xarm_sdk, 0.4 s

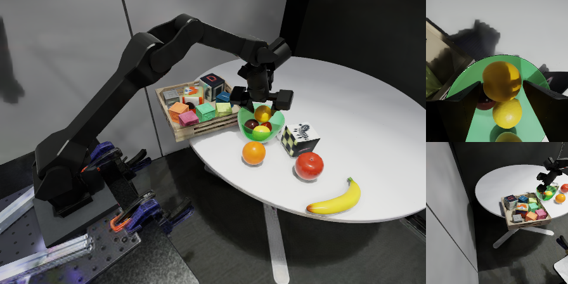R 574 -64 82, 38 -2 -92, 38 -91 18, 62. Camera 73 -383 501, 47 53 -70, 75 -66 0
arm.set_servo_cartesian([574.0, -64.1, 82.3, 169.2, -19.9, 26.1])
arm.set_gripper_position(616)

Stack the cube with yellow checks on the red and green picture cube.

arm.set_servo_cartesian([570.2, -63.5, 103.8, 169.1, -20.0, 26.2])
arm.set_gripper_position(621)
